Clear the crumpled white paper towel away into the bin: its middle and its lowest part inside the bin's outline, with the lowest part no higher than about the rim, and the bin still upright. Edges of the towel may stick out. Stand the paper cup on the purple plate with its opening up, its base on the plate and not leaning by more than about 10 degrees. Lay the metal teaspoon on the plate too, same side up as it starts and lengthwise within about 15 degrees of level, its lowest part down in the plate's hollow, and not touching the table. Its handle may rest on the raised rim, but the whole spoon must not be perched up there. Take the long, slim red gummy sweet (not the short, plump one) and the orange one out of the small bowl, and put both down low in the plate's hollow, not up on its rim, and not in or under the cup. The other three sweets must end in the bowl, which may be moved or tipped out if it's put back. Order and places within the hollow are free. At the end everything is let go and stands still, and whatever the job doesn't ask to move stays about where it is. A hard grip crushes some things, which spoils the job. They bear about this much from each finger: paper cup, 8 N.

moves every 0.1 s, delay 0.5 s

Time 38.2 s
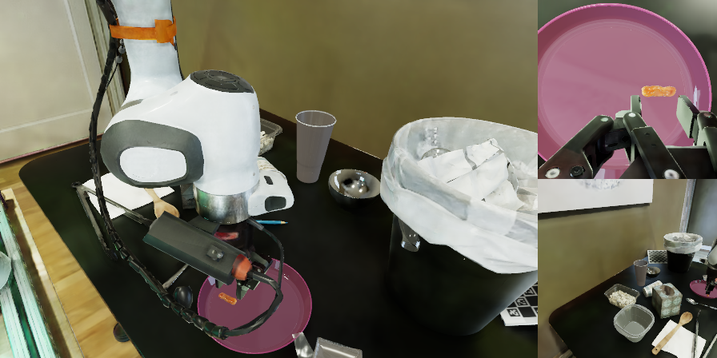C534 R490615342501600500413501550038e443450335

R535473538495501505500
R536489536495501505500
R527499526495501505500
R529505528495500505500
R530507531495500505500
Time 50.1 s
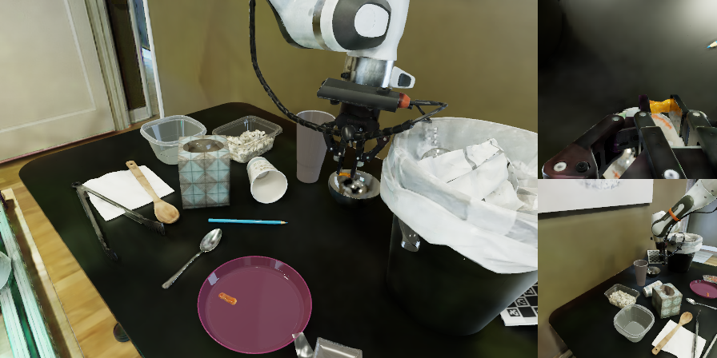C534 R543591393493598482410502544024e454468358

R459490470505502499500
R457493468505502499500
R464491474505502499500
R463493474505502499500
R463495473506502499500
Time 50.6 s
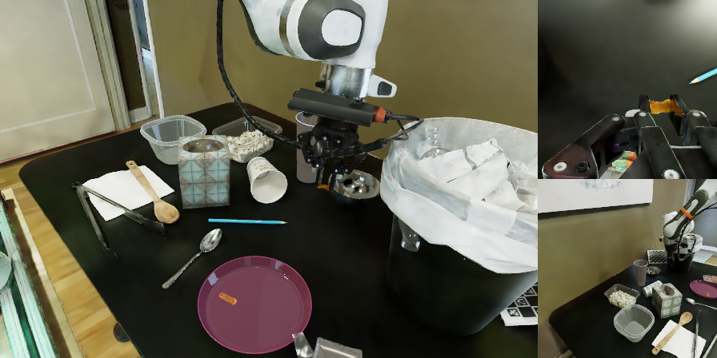C534 R531591383494599485411502546024e447457351

R460498470506503499500
R467496475505503499500
R467496474505503499500
R466497474505502499500
R463499471505502498500
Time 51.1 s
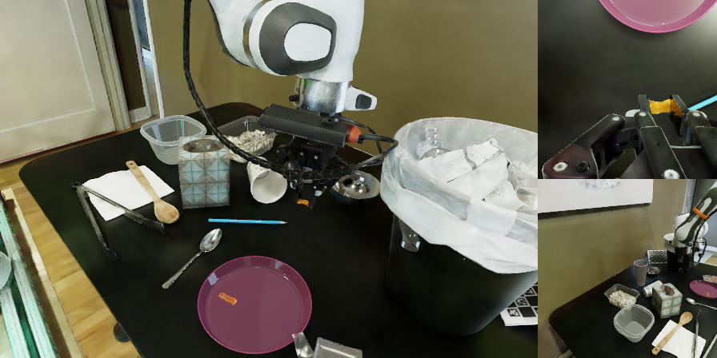C534 R520594373496599489411502546024e441450346

R469497476505502499500
R468499475505503498500
R468500474505503498500
R465503471505503498500
R472500476504502499500
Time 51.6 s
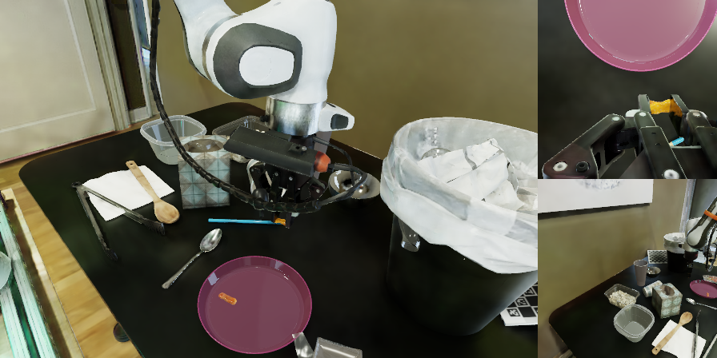C534 R510598363497600493412501548024e438447342

R476508480503502499500
R481514486503502499500
R483519489503502499500
R487518492
R492519495
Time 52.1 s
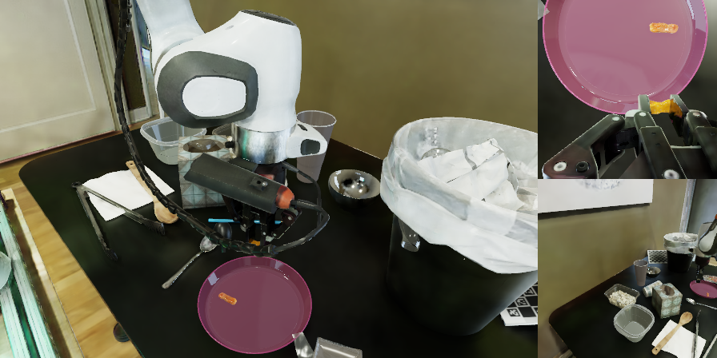C534 R500602354499600496413501549024e436445338

R497518497
R499516499
R500515499
R502510500
R504508501
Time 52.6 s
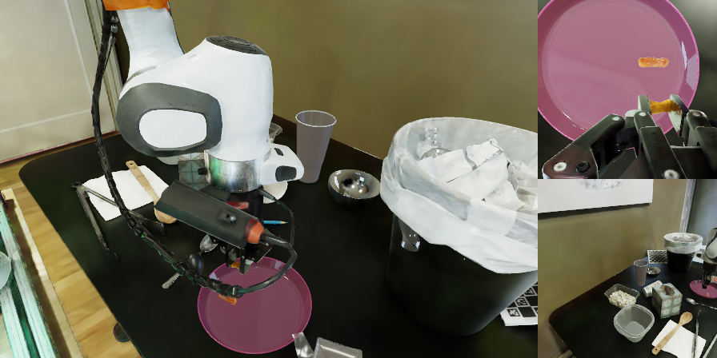C534 R492609347500600499413501550024e439446337

R505507501
R507507502
R507508502
R507508501
R507506501
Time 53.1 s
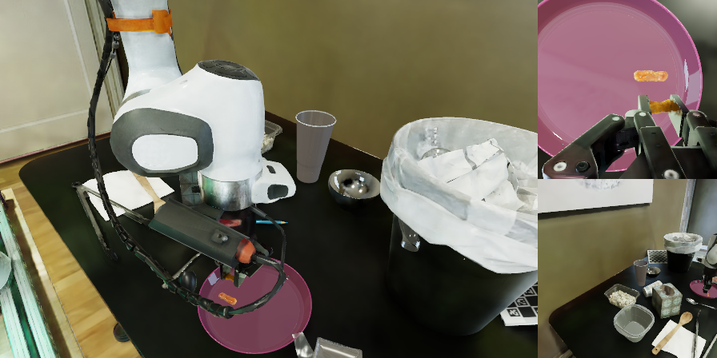C534 R490615346500600499413500550024e444450337

R506503501
R506501501
R506499502
R507499502
R507498502
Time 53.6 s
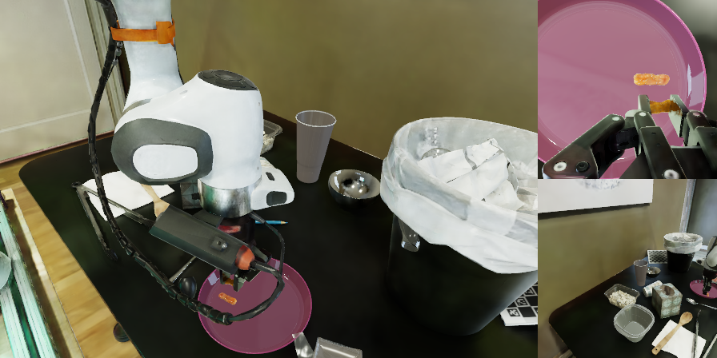C534 R490618346500600499413500550024e446452338

R506499501
R503499500
hold
hold
R498500500
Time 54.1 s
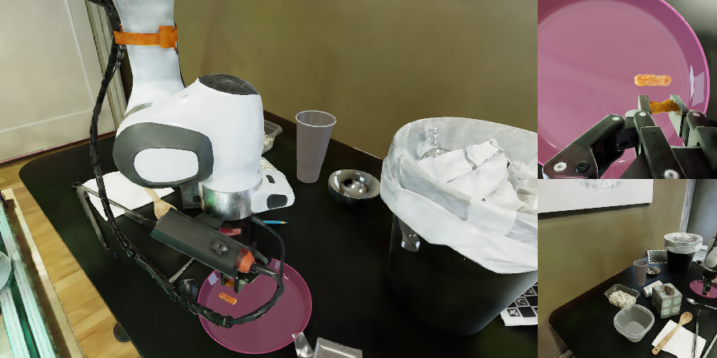C534 R490619346500600499413500550024e447453338

R498500500
hold
hold
hold
hold
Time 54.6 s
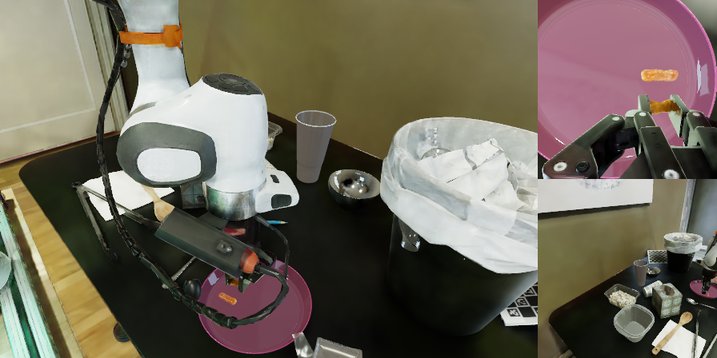C534 R492618346501600500414501551024e448453337

hold
R500499500500500500511
R500499500500500500511
R500499500500500500508
hold
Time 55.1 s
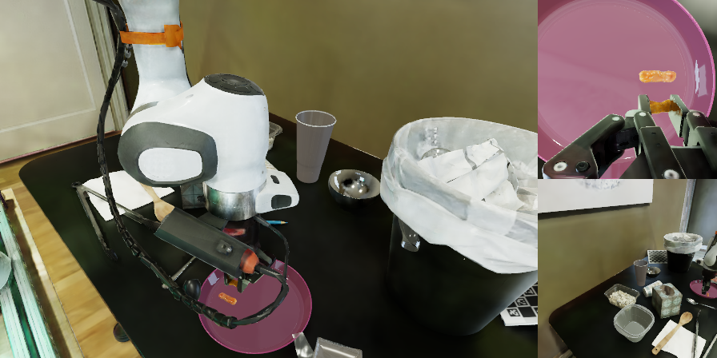C534 R491619346500600500414500551024e448453337

hold
hold
hold
hold
hold
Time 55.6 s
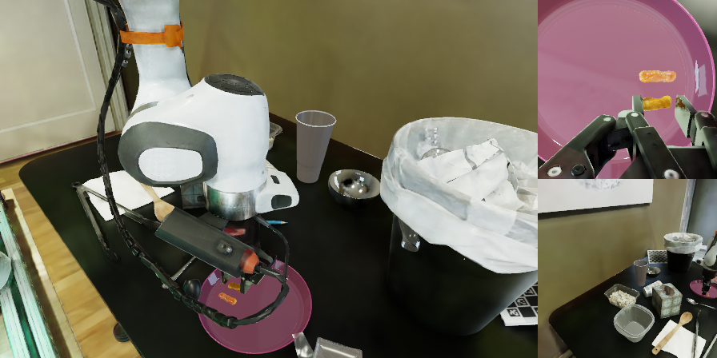C534 R491619346500600500414500551035e447452337

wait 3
R500490500
R500481500
R496464503
R492449506
R480451514500500499493
R467458522499500499493
R459469526
R454486529
R456499527
R462506522
R472513516
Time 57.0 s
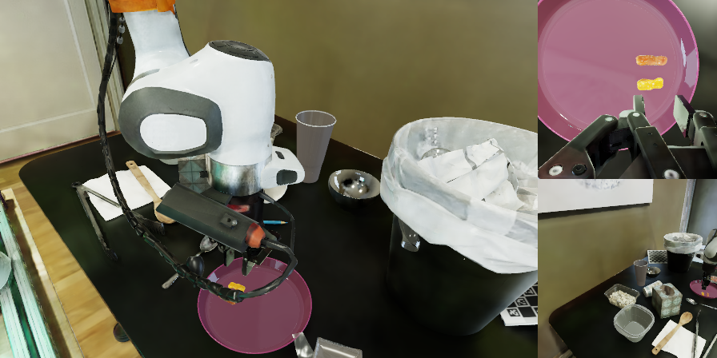C534 R492609348499600501413499550033e439446336

R481517512500502497500
R487519509500502497500
R490520508500502497500
R492520507500502498500
R494518507500502498500
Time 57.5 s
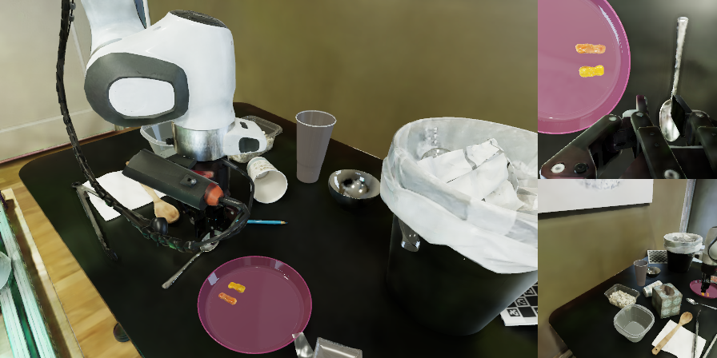C534 R477604359497600500413498549028e428441339

R496517506501502498500
R498516506501502497500
R498515506501502497500
R499515505500502498500
R499512505500502498500
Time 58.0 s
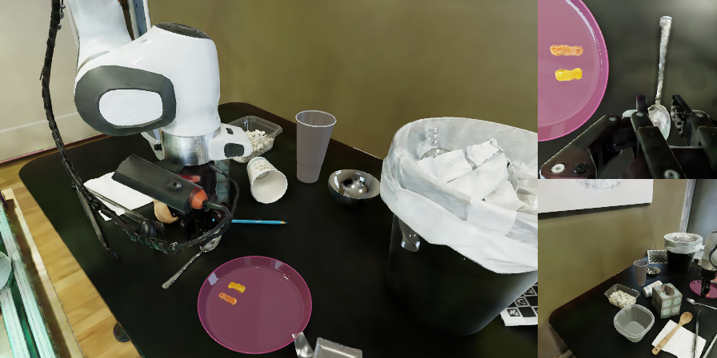C534 R473608362498600499413499549028e430442342

R501509506501502498500
R502507506501502497500
R503506505501503497500
R502506504501503497500
R502506504501503498500
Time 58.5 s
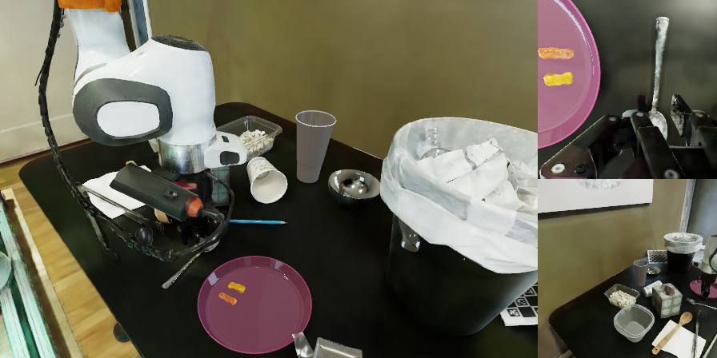C534 R471612362498600499413499549028e434445344

R500505504
R500504503
R501502502
hold
hold
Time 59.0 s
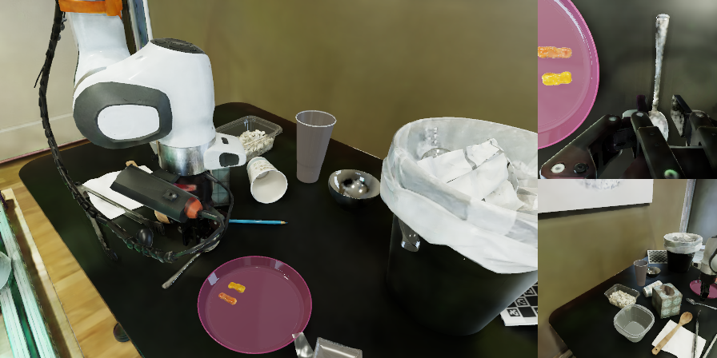C534 R471612363499600500413499550028e435446345

hold
hold
hold
hold
hold
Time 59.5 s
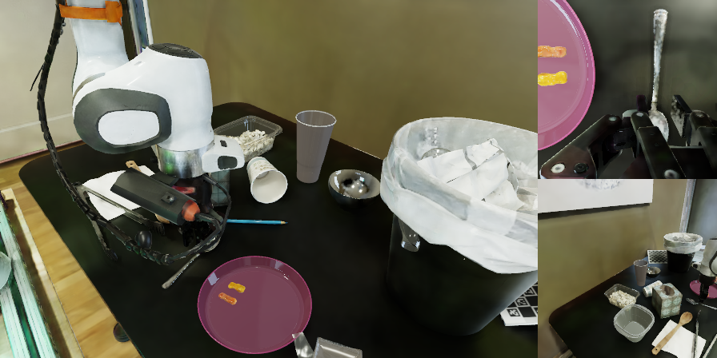C534 R471614364500600500414500551028e437447346

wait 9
R496504498
R494509496
R494510496
R494514496
R495516497
R496516498
R497515499
R499514500
R501514500
R502515501
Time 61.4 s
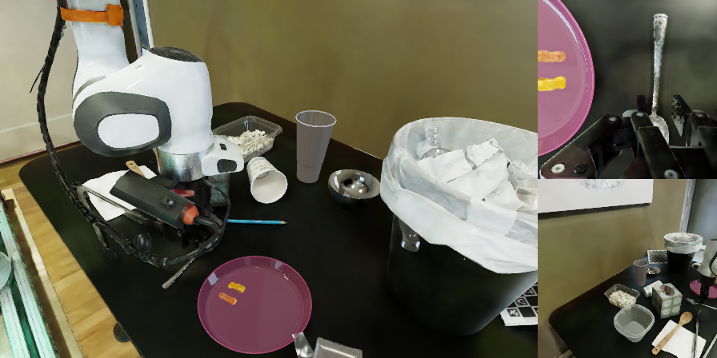C534 R470615363499600500414499551028e438448346

R503514501
R503512502
R503510502500500499472
R503508502500500499472
R503507502500500498476
